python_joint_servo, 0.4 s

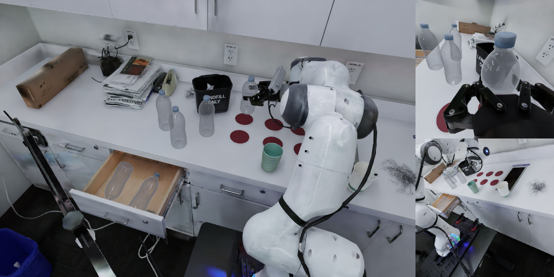R joints -4 40 7 -90 81 116 41, 739 231 177, 22 93 -30, 97 -17 20, 70. Camera -299 130 893, 69 19 -70, 27 -96 0
arm.servo_j([-0.073, 0.695, 0.128, -1.575, 1.419, 2.027, 0.716])
arm.gripper.move(0.070)

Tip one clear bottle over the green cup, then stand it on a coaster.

arm.servo_j([-0.012, 0.825, 0.103, -1.446, 1.407, 2.113, 0.954])
arm.gripper.move(0.030)
